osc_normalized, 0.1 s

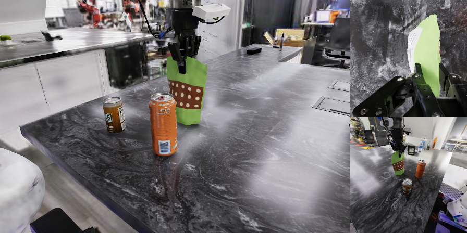R 577 76 175, 0 0 -100, -100 -7 0, 27. Camera 14 -382 372, 66 60 -45, 66 -75 -3

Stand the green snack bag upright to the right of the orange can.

[0.001, -0.001, 0.036, 0.000, 0.000, 0.000, 1.00]
